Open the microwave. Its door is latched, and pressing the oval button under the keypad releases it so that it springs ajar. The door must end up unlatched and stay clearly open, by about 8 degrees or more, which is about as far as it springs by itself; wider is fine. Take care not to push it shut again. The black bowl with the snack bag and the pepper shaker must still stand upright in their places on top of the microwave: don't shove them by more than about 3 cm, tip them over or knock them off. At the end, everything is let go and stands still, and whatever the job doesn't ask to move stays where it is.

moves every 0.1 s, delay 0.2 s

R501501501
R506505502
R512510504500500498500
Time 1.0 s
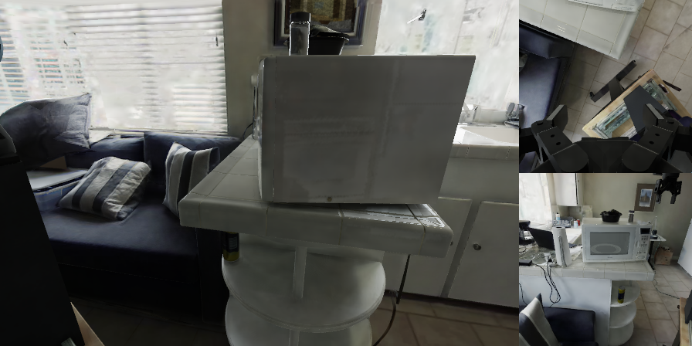C521 R443456394497600499519499402085

R518517507501500497500
R523523508501500497500
R528529510501500497500
R532533510501500496500
R534538510501500495500
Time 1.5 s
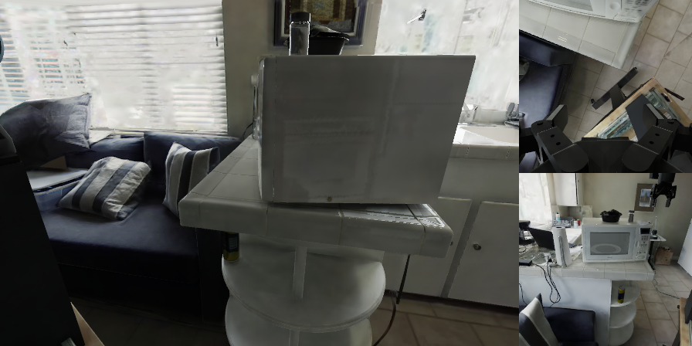C521 R450462397501600500519500402085

R535542509501501494500
R535546508501501494500
R534548507501501494500
R532550505501500494500
R529552503501500493500
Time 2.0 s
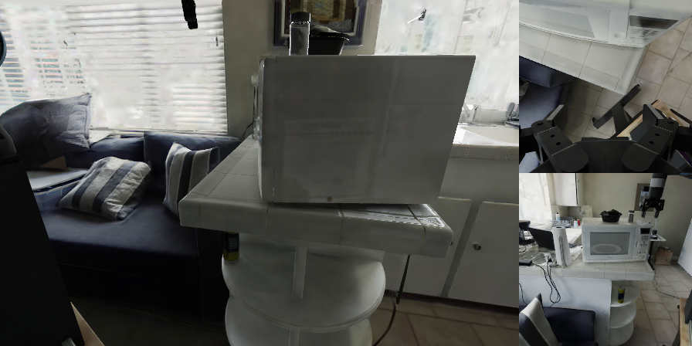C521 R467479402511599503518501402085

R526552500501501492500
R523551498501501492500
R519550496501501492500
R515548494501501493500
R510545491501501493500
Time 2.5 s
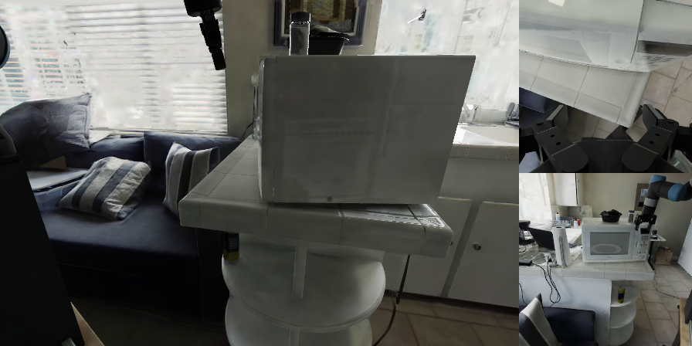C521 R480500404524597505518501402085

R506542490500501493500
R502538488500501492500
R500534488500501493500
R497530486501501493500
R495526486501501494500
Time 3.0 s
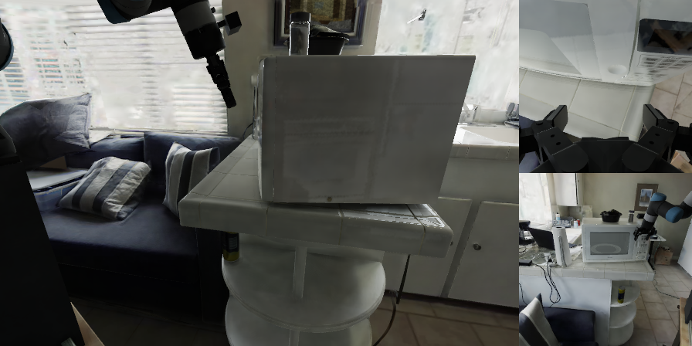C521 R484518401536593507516501401085

R492522486500501494500
R492518487500501495500
R491515488500501495500
R491512489500501496500
R491509490500501497500
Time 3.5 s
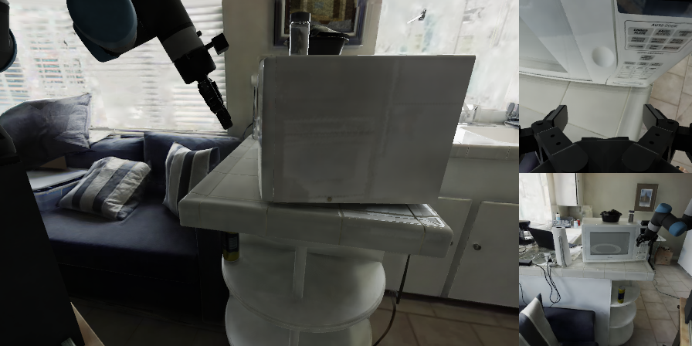C521 R483528395546588508515501401085

R492507491500501498500
R494505493
R495504495499500499500
R497503497
R497503498
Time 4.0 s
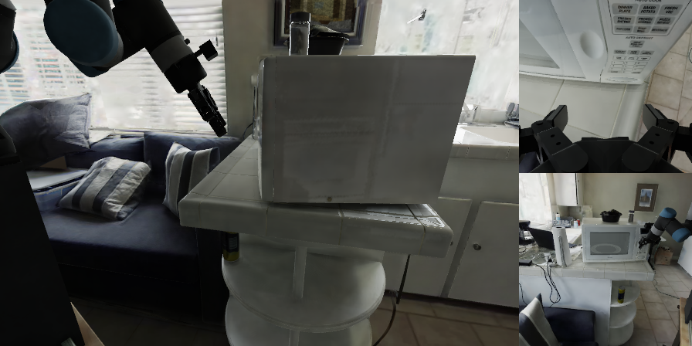C521 R481530392551586508514501401085

R498502499
R497502499
R497502499
R498501499
hold
hold
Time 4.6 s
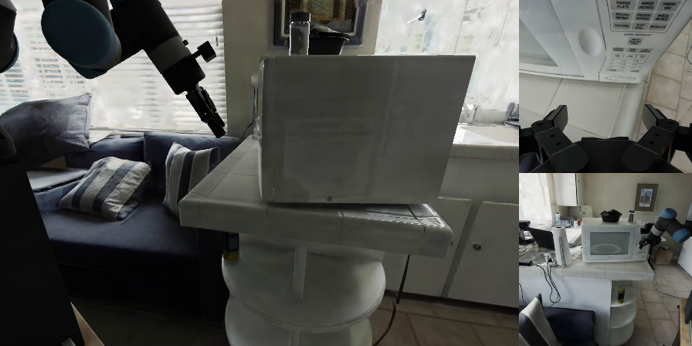C521 R480531392551586507514500401085

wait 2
R502505498500500500460
R504510497500500499460
R506513495501499499460
R507513495501499498460
R507513495501498497460
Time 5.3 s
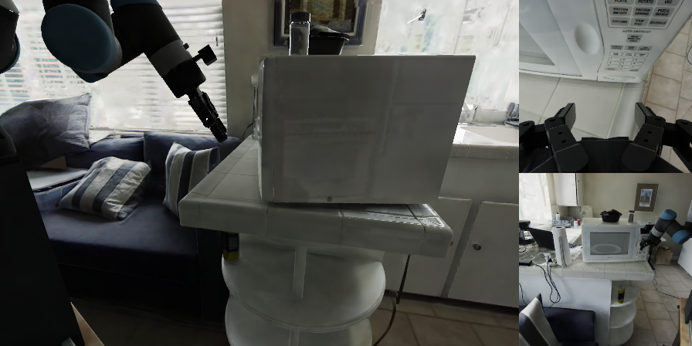C521 R481533391551585507514500401060

R506514496500498497460
R506514495501498496473
R507514495501498496488
R507514495501498495500
R507514496501498496500
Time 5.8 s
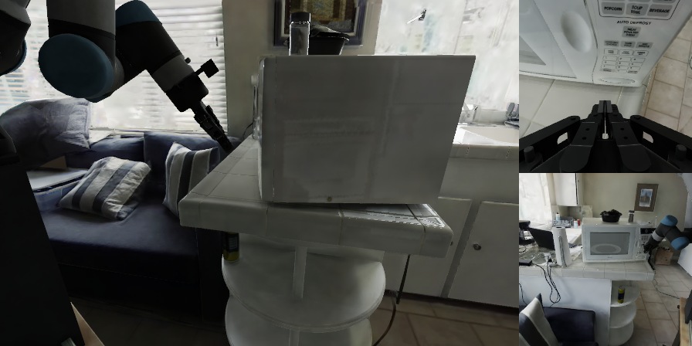C521 R483539389555583509517500401001

R507514496501498496500
R508513495501498496499
R508513495501497495499
R508513495501497495499
R508514496501498496499
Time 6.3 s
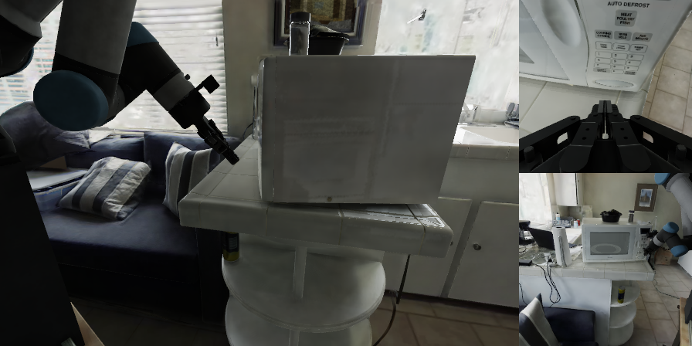C521 R486545387560579512520500402001

R509513496501499497499
R509512496501499497499
R508511496
R506508498
R506507498
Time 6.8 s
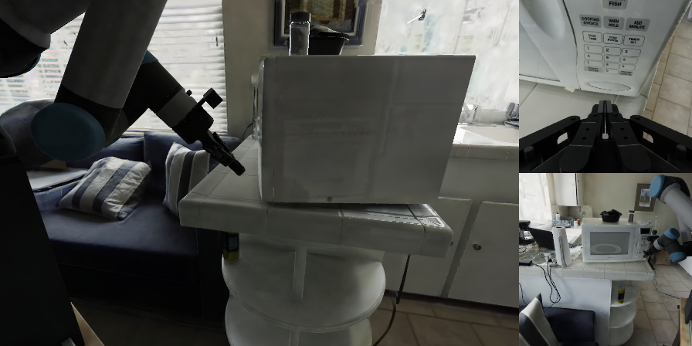C521 R490551385564575515523500403001

R507507498
R507508497
R505505499
R504504499
R505504499
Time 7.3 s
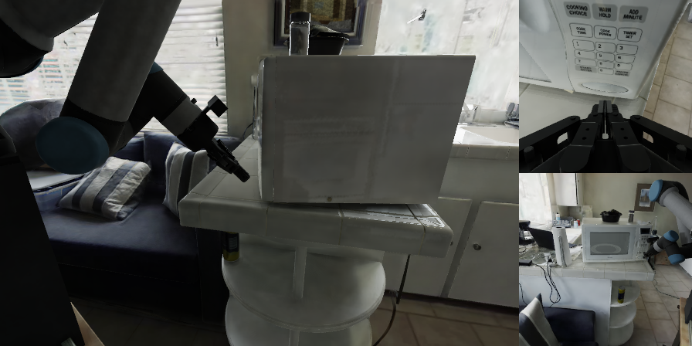C521 R492554384565575515523500403001

R506506498
R506505499
R504504499
R504503500
R504502500
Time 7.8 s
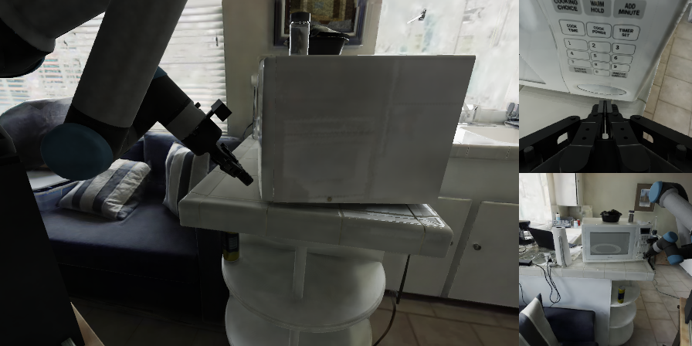C521 R494556383565575515523500403001

R505502500
R505502500
R505501500
R505501500
R504501499
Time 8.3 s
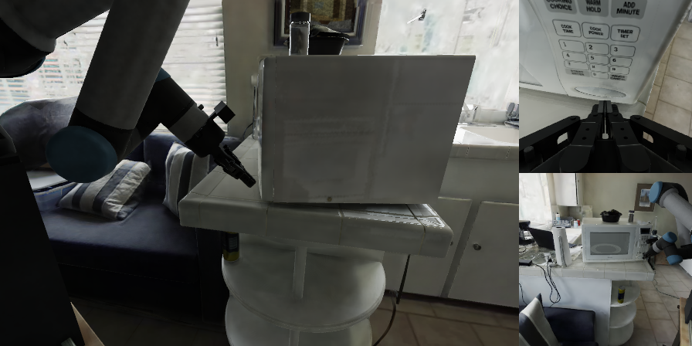C521 R496557383564575515523500403001

R505500500
R504500500
R504500500
R504499500
R505499500
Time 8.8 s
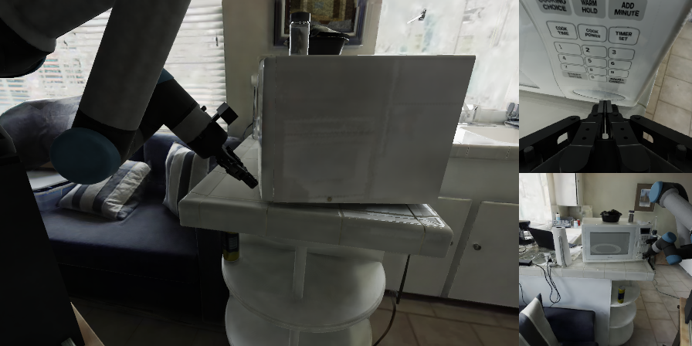C521 R497557383564575515523500403001

R505499501
R505499501
R505499501
R505498500
R504498500
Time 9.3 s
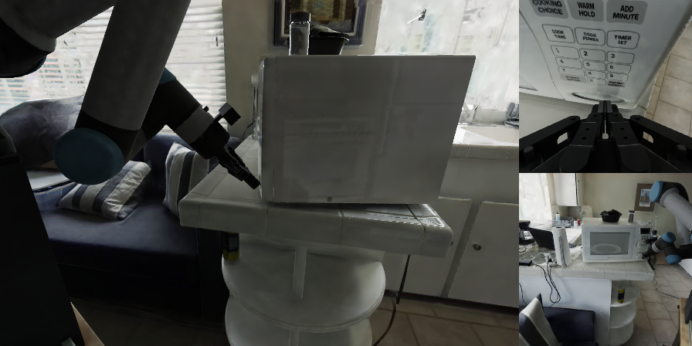C521 R498558383564575515523500403001

R503498500
R503498500
R503498500
R503498500
R502498500
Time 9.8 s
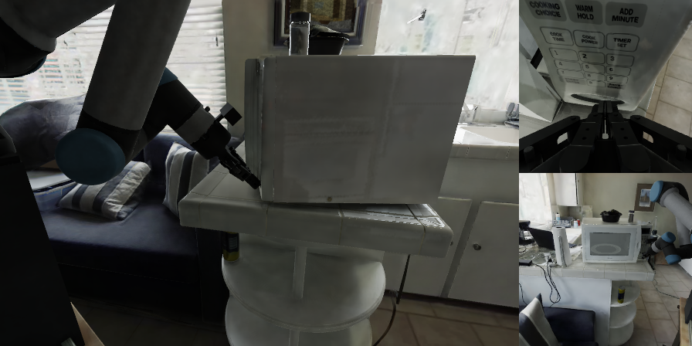C521 R499558383564575516523500403001

hold
hold
hold
hold
R495498499500499499540
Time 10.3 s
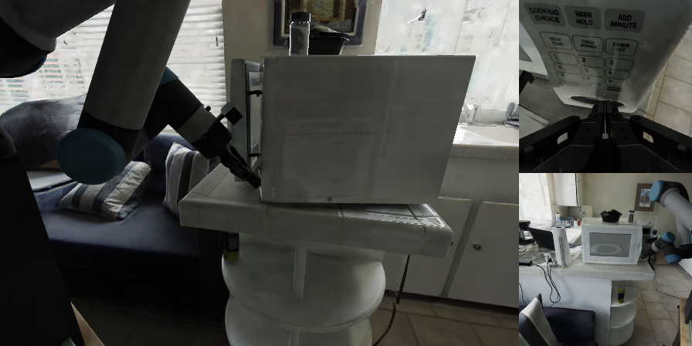C521 R499557383565575516523500403001

R490496497500499500540
R486493496500500501540
R486493496499500502540
R487491496499500502540
R487491496499500502540
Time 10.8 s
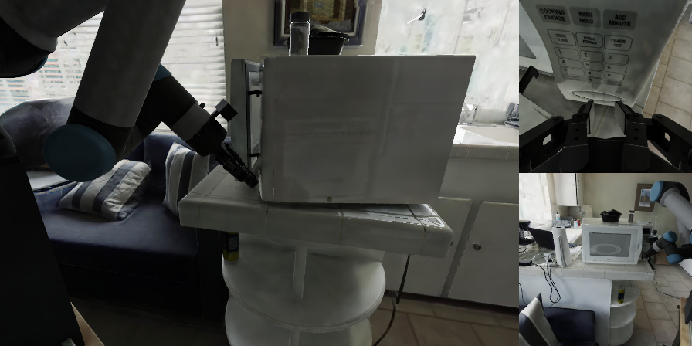C521 R496555382565575516524500403033

R488489496500500503534
R488490496499500503523
R488489496499500504511
R488489496499500504500
R488489496500500504500
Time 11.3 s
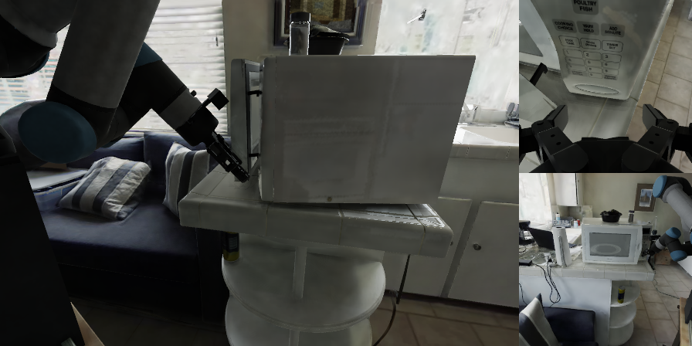C521 R492550380563577515524500403085

R489489496499500503500
R489489497499500503500
R489488497499500503500
R489489497500500503500
R489489496
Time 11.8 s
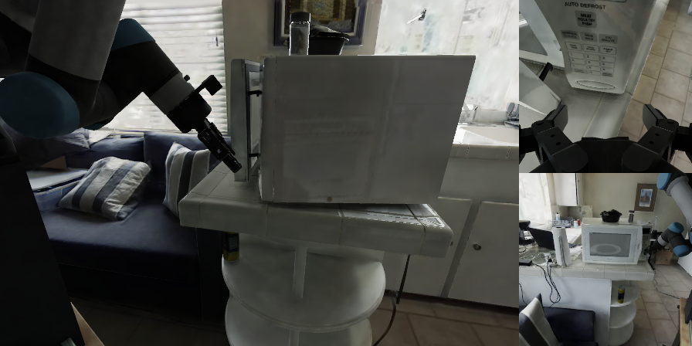C521 R488544379560579514524500403085

R489489496500500502500
R489489497
R492493498
R495498499
R497502500
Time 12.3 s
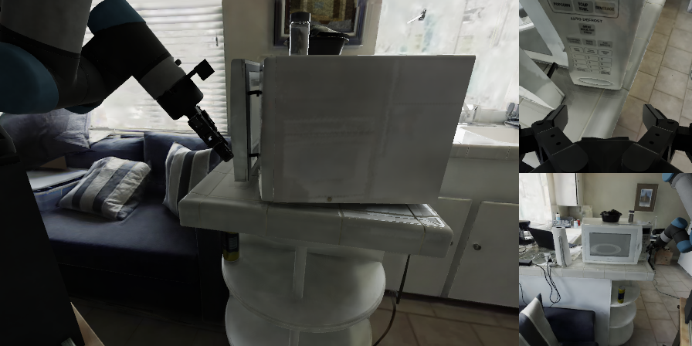C521 R484538377558580514523500403085

R497503500
R497503500
R498502500
hold
hold
hold
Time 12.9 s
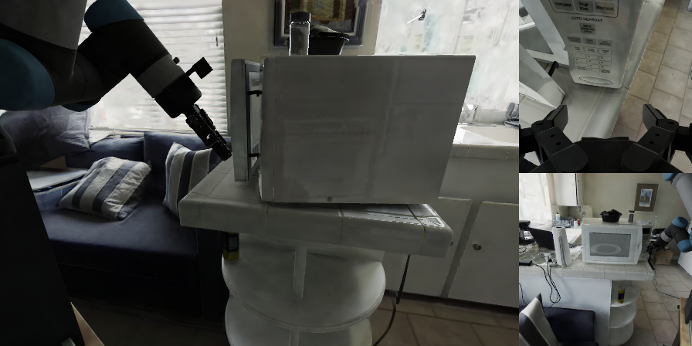C521 R484538377558580514524500403085

hold
hold
hold
hold
hold
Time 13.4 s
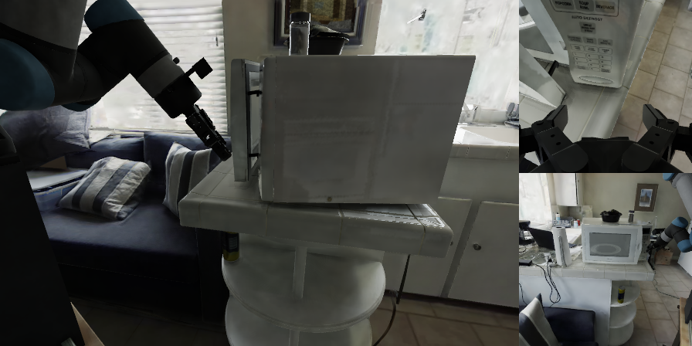C521 R483538377558581514524500403085

hold
hold
hold
hold
hold
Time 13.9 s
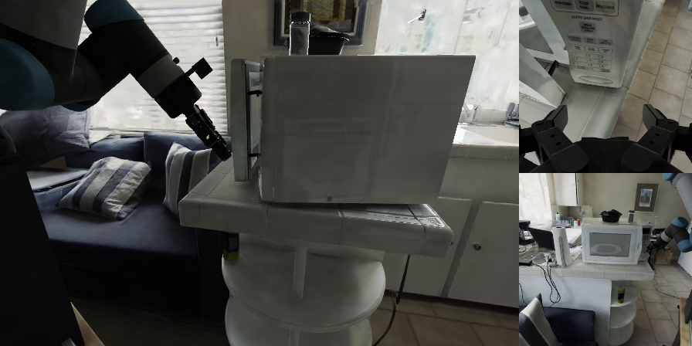C521 R483538377558581514524500403085

hold
hold
hold
hold
hold
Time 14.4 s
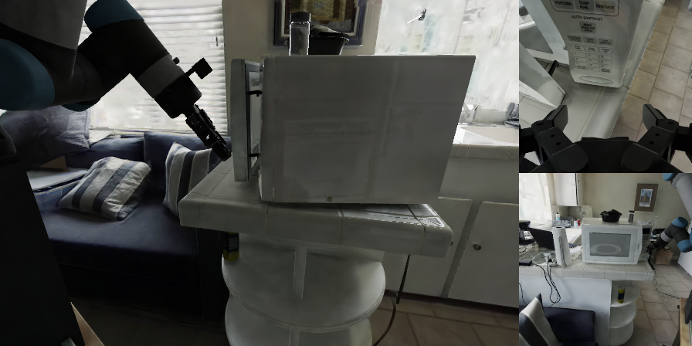C521 R483538377558581514524500403085

done
